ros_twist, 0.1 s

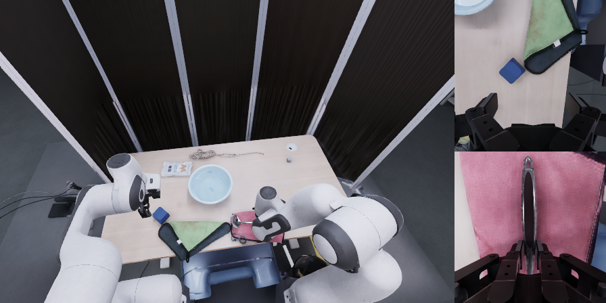R 336 -150 44, 0 -2 -100, -100 4 0, 15. L 330 361 304, 0 1 -100, -99 -15 0, 85. Camera -59 37 1149, 62 -2 -78, -3 -100 0

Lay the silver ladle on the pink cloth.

right_twist: {linear: {x: 0.000, y: 0.000, z: 0.000}, angular: {x: 0.00, y: 0.00, z: 0.00}}
right_gripper: {position: 0.000}
left_twist: {linear: {x: 0.000, y: 0.000, z: 0.000}, angular: {x: 0.00, y: 0.00, z: 0.00}}
left_gripper: {position: 0.085}
